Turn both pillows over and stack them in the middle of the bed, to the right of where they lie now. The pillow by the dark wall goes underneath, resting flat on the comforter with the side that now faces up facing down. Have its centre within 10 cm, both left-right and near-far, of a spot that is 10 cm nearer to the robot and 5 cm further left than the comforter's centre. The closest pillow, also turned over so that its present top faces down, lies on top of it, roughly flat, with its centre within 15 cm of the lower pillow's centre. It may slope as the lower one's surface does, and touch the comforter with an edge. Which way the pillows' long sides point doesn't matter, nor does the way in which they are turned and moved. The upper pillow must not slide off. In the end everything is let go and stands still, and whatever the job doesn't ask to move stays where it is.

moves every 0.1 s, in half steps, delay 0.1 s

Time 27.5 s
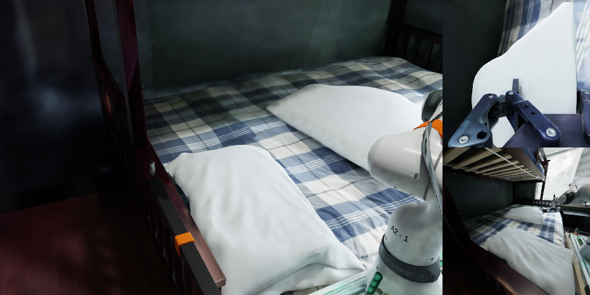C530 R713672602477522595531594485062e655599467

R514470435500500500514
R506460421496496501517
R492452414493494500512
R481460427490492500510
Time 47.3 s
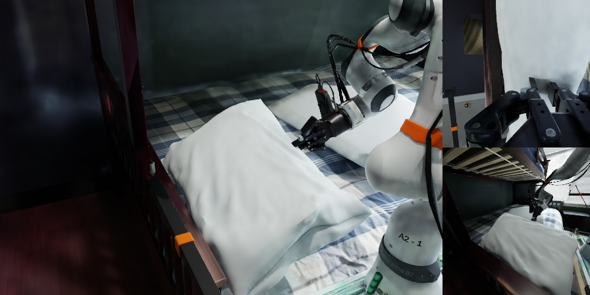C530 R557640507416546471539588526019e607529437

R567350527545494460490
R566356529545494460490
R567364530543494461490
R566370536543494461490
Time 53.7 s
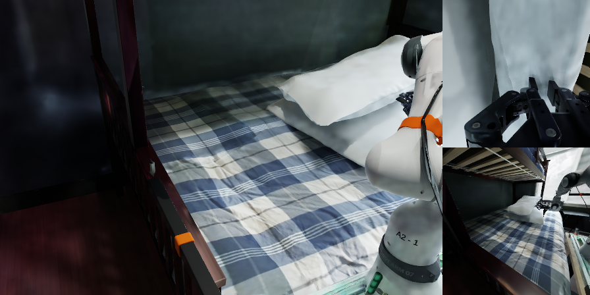C530 R667638590454492588486402484019e633563469

R505548514506502495490
R504546512505502494490
R503544510505502494490
R503546510505504494490
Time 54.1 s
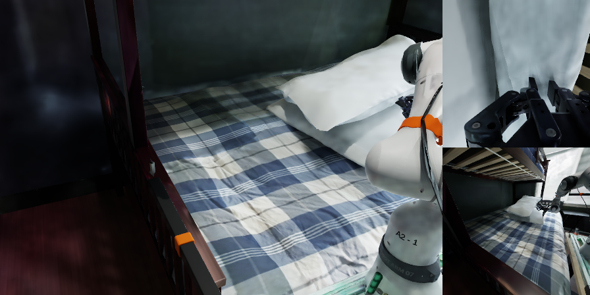C530 R668641591454489588485403480019e635568471

R504548509504504495490
R503552508504504495490
R503552508502504493490
R503548508501504494490
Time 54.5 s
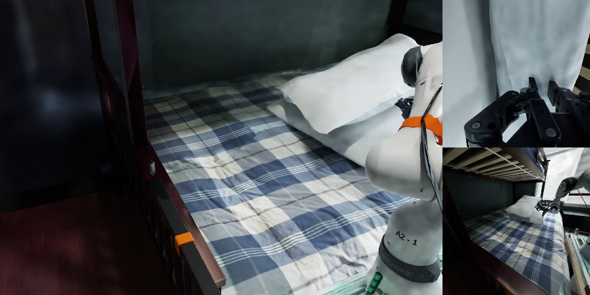C530 R668643591454487588484404477019e636570471

R503544508500504493490
R502542509498502494490
R502542509498504494490
R502542509498504494490
R502542509498504494490
R503542508498502494490
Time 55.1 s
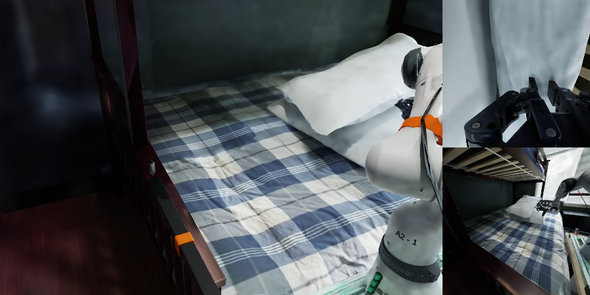C530 R668644592455486588484404476019e636571471

R500540507497502492490
R499538506497502492490
R498538507495502494490
R498538507495502494490
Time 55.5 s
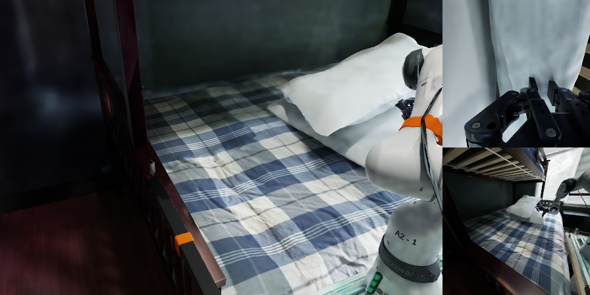C530 R669644592455485588484404476019e637571471

R496538505495502494490
R496538505495502494490
R497532502490502490490
R498524501484502489490
R499518498479502485490
R499512496475502483490
R495512494475500483540
R492512489478500487540
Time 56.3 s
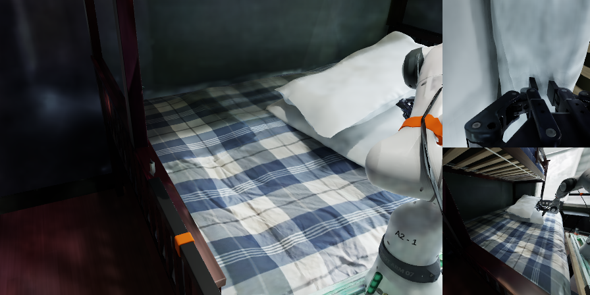C530 R670643593456490589481404479019e636570471

R491514487481498491540
R487516485482498493533
R485520483484496495524
R487520482484498495515
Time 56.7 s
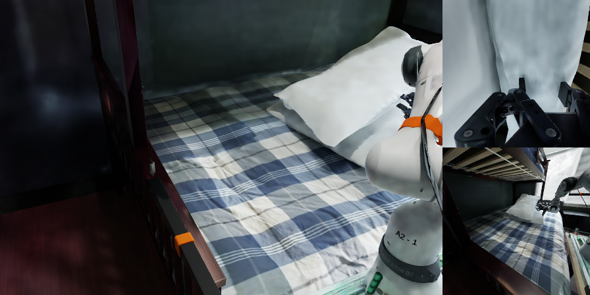C530 R670643594456492589478404481054e636569471

R500500500500500500506
R500500500500500500500
hold
hold
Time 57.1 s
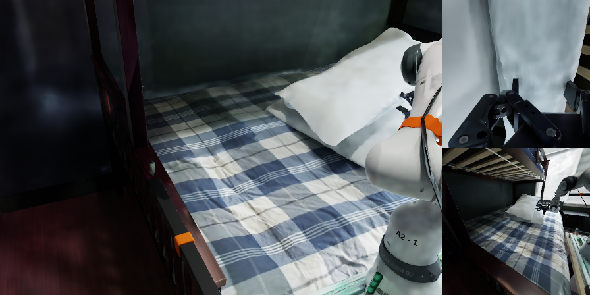C530 R670643593455494589477404482060e635568471

R503504500
R503504500
R503504500
R503504500
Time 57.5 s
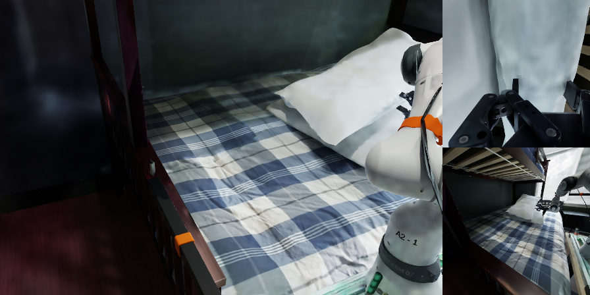C530 R670643593455494589477404482060e635568471

R514504475501500502505
R528502450501500502505
R537502426501500502509
R542498409501500502505
R535484399497500500510
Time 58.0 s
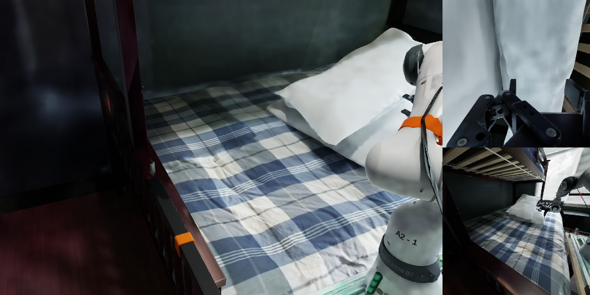C530 R675645587456495590478404483071e637566469

R524470398493500498506
R503444393480502497511
R485422389470502497506
R471404383460506500511
